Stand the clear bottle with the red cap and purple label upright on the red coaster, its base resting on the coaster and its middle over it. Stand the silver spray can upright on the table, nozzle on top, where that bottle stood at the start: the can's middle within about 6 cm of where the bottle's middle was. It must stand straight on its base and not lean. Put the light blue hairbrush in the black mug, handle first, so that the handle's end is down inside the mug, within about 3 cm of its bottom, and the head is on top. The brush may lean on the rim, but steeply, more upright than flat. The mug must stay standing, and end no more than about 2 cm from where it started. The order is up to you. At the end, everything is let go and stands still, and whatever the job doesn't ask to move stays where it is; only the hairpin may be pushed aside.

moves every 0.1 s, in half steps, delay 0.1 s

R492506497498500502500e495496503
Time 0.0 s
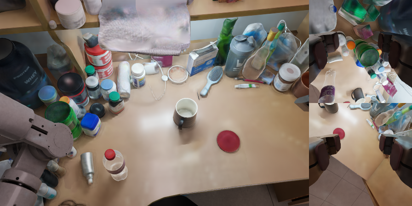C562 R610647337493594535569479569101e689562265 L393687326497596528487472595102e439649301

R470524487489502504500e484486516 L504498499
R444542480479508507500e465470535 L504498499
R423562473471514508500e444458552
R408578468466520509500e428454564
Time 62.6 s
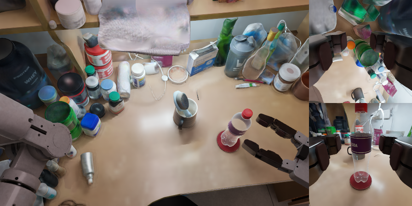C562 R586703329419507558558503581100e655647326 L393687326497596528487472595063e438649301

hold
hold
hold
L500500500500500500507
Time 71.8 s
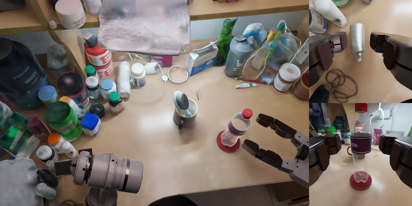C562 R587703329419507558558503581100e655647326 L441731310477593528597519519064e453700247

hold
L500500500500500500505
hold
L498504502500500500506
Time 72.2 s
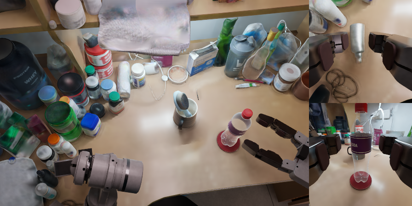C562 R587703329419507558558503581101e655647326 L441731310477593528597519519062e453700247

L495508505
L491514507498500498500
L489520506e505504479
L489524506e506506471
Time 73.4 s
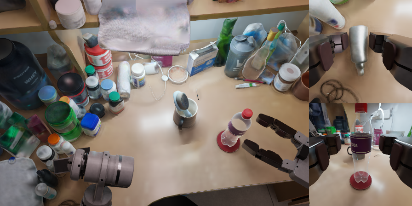C562 R587703329419507558558503581101e655647326 L437741314478594528597517519063e451703239

L506510503499496496489
L507508505497492492500
L510504503496488489500
L510502503496488489500
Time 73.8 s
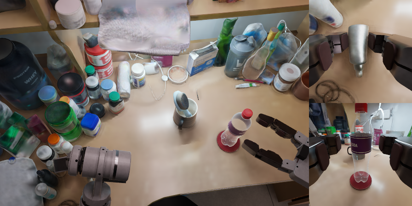C562 R587703329419507558558503581101e655647326 L438743315481595525596513523053e453702239

L509502505497490490500
L510502503497490490500
L508502501496488489500
L508502501496488489500
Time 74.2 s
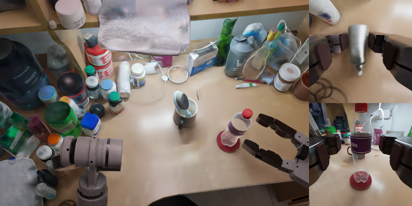C562 R587703329419507558558503581101e655647326 L440744315487597521595507531053e455700242

L506502503497490492500
L506502501497494493500
L504502499499496496509
L503500496500498498509
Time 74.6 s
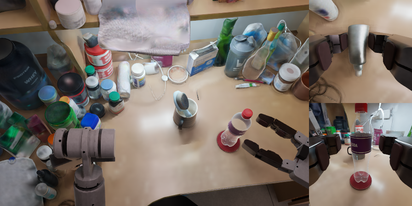C562 R587703329419507558558503581101e655647326 L441744315491598518593502536055e456698245

L503500494
L503500496500500498505
L503500496
L503500496
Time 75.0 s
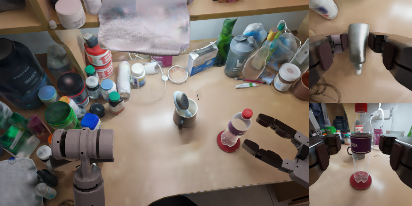C562 R587703329419507558558503581101e655647326 L441744315492598518593501537057e456698245

L503500496498498500500
L503500494498498500505
L503498494500500500509
L503498496
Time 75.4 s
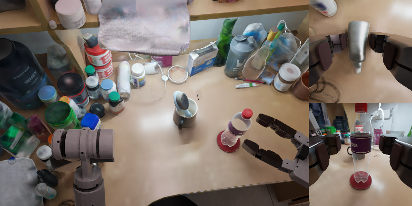C562 R587703329419507558558503581101e655647326 L442744314492598517593501537062e457698244

L503500496500500500506
hold
L500500498500500500505
hold
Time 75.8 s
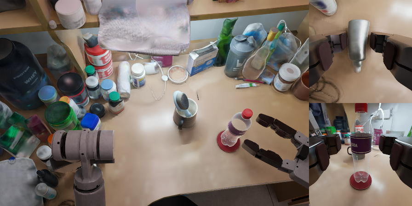C562 R587703329419507558558503581101e655647326 L442744313492598517593501537063e457698244

hold
hold
hold
L500500500500500500506
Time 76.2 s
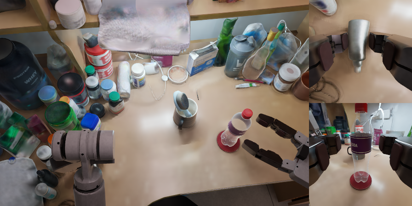C562 R587703329419507558558503581101e655647326 L442744313492598518593500537062e457698244

hold
L500500500500500500505
hold
hold
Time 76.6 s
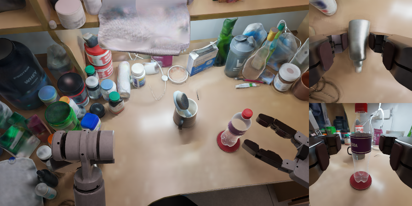C562 R587703329419507558558503581101e655647326 L442744313492598518593500537061e457698244

L500500500500500500505
hold
L500500500500500500506
hold
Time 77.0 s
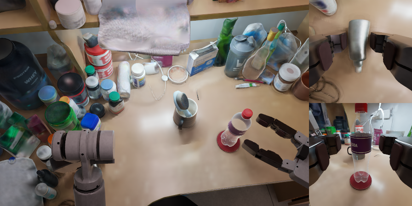C562 R587703329419507558558503581101e655647326 L442744313492598518593500537062e457698244

hold
hold
hold
L500500500500500500505
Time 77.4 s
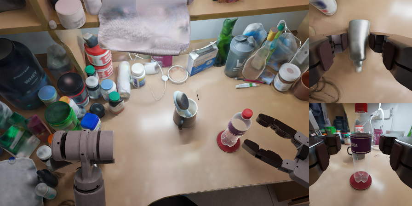C562 R587703329419507558558503581101e655647326 L442744313492598518593501537062e457698244

hold
L500500500500500500506
hold
hold
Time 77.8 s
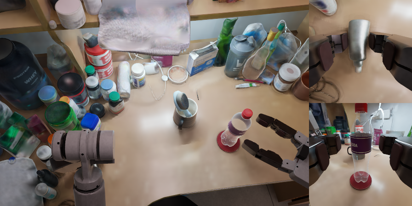C562 R587703329419507558558503581101e655647326 L442744313492598518593500537062e457698244

hold
hold
L500500500500500500507
hold
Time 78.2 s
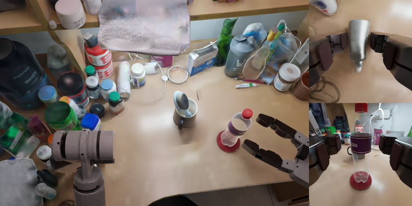C562 R587703329419507558558503581101e655647326 L442744313492598518593501537062e457698244

hold
hold
hold
hold
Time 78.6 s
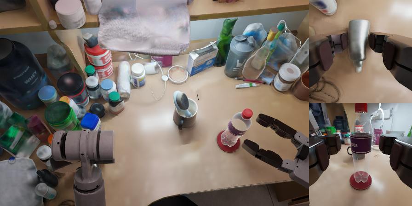C562 R587703329419507558558503581101e655647326 L442744313492598518593501537063e457698244

hold
L500500500500500500506
hold
hold
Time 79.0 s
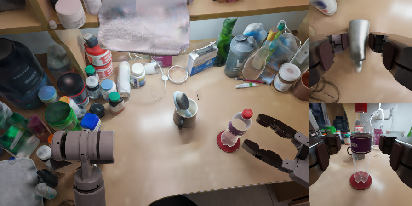C562 R587703329419507558558503581101e655647326 L442744313492598518593501537061e457698244

hold
hold
L500500500500500500506
hold
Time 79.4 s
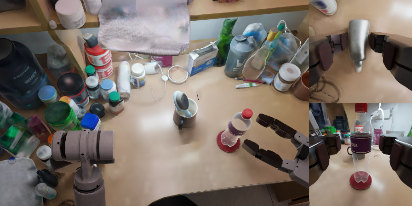C562 R587703329419507558558503581101e655647326 L442744313492598518593501537061e457698244

L500500500500500500505
hold
hold
hold
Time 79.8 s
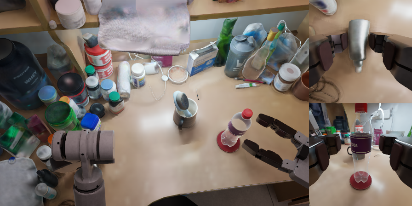C562 R587703329419507558558503581101e655647326 L442744313492598517593501537062e457698244

hold
L500500500500500500506
hold
hold
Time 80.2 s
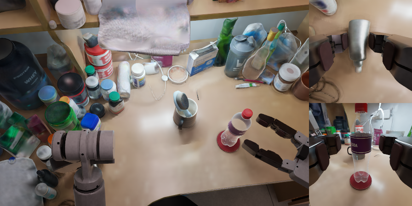C562 R587703329419507558558503581101e655647326 L442744313492598517593501537062e457698244

hold
hold
L500500500500500500506
hold
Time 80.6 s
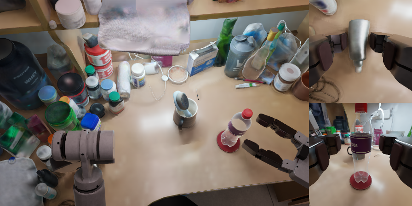C562 R587703329419507558558503581101e655647326 L442744313492598517593501537064e457698244

L500500500500500500505
hold
hold
hold
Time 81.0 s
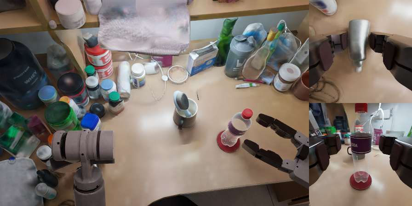C562 R587703329419507558558503581101e655647326 L442744313492598517593501537063e457698244

hold
L500500500500500500507
hold
hold
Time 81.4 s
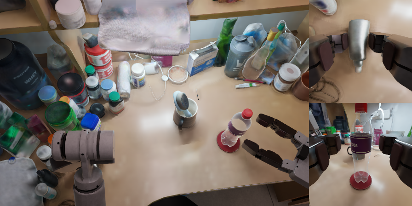C562 R587703329419507558558503581101e655647326 L442744313492598518593501537062e457698244

hold
hold
L500500500500500500505
L501500496
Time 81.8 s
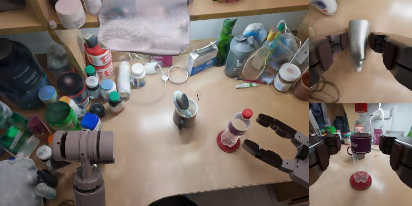C562 R587703329419507558558503581101e655647326 L442744313492598518593501537061e457698244

L503502494500502500505
L503502490500506500500
L504502488500508500500
L504502486500506500500
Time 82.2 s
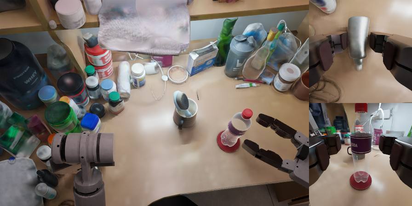C562 R587703329419507558558503581101e655647326 L443744312493598518594500535062e457698242

L504502486500506500500
L504502488
L503502492500504500500
L501502496500504500489
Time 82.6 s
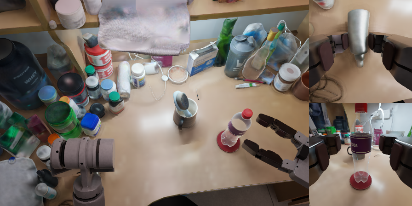C562 R587703329419507558558503581101e655647326 L444745309493598518595500531061e457699240

L500502500500500500489
L500504500500500500496e509496493
L500508500500500500489e509498491
L500506500500500500489
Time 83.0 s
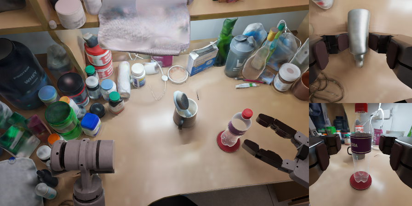C562 R587703329419507558558503581101e655647326 L444745309494598519595501530036e457699239

L500502500500500500489
L500500500500500500489
L500500500500500500494
L500500500500500500495
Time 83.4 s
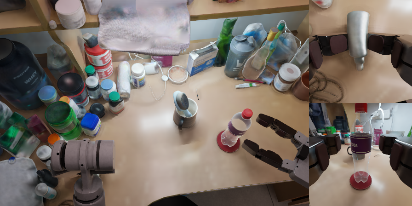C562 R587703329419507558558503581101e655647326 L444746309494598519595501530013e458699238

L500500500500500500495
L500500500500500500495
L500500500500500500495
L500500500500500500495
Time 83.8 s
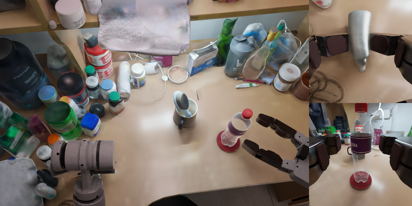C562 R587703329419507558558503581101e655647326 L444746309494598519595501530010e458699239

L500496500498500500505
L500494500
L502488502
L504484501
L505480505
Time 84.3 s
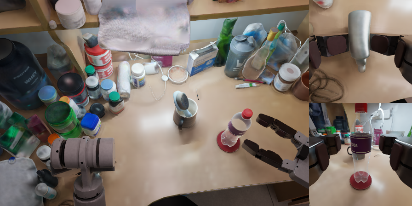C562 R587703329419507558558503581101e655647326 L444744309494598517595501530010e458699241

L505478505
L505476505
L505476507
L505482507
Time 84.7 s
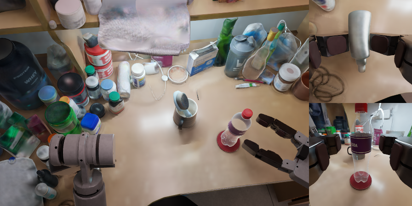C562 R587703329419507558558503581101e655647326 L445740309494598517595501531010e458697245

L503486505
L502492502
hold
hold
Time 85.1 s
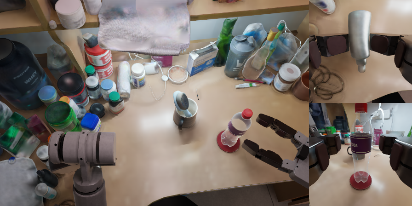C562 R587703329419507558558503581101e655647326 L445738310494598517595501530010e458696248

hold
L497492510504500503500e498500502
L491472533510502512500e492500515
L483446562519504523500e483496532
L476418583528504530500e477494547
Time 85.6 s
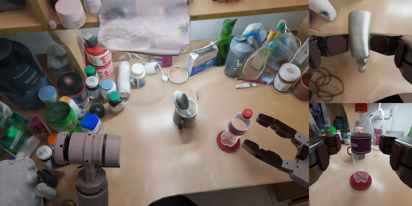C562 R587703329419507558558503581101e655647326 L445733315488597523595505529010e457696250

L473392599535504537500e471488560
L470372607542504545500e466484568
L471356603546502547500e463478571
L474350591548500545500e463474571
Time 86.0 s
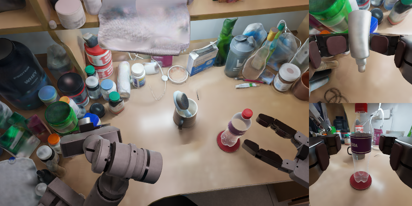C562 R587703329419507558558503581101e655647326 L439710335463580547592524531010e451693262

L481352576547498541500e464470567
L488370557541498534500e469470558
L492398539532500527500e475476545
L495438523520500517500e486484526
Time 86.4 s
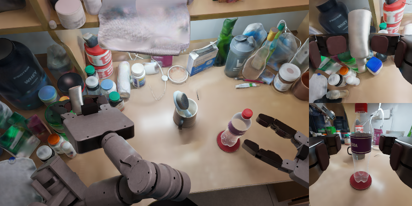C562 R587703329419507558558503581101e655647326 L436682349445549567583536542010e444688275

L499476508507498505500e497492510
L500494502
hold
hold
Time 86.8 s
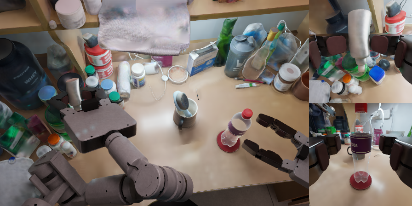C562 R587703329419507558558503581101e655647326 L435677351442542569581538545010e442687277

hold
L498502500e498504498
L493506503498502502500e498512488
L487510506497504506500e496524475
L479516507497504510500e492536460
L469520506496504514500e490544446
